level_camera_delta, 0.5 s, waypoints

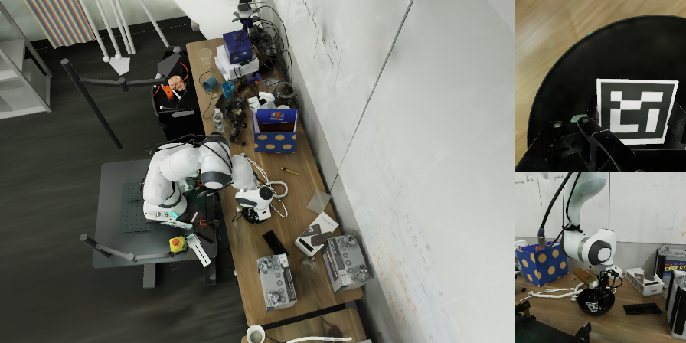R -19 1955 748, -17 98 9, 44 -1 90, 64. Camera 1980, 0 89 46, 100 0 0

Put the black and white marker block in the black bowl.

R507498498499500499515
